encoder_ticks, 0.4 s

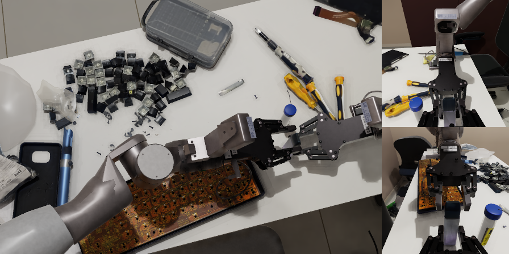R joints 40 69 -86 -73 61 -44 64, 309 -225 47, 4 96 -28, 100 -4 0, 23. L joints -44 22 85 -88 -41 -1 -23, 311 -204 98, -4 -97 -24, -100 4 -1, 32. Camera 113 31 1076, 26 -7 -96, -25 -97 0
2503,2832,1065,1213,2740,1548,2779,23,1544,2303,3013,1047,1584,2036,1792,32

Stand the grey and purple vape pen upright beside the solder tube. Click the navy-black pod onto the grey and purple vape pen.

2503,2832,1065,1213,2740,1548,2779,36,1543,2303,3013,1045,1584,2041,1792,35
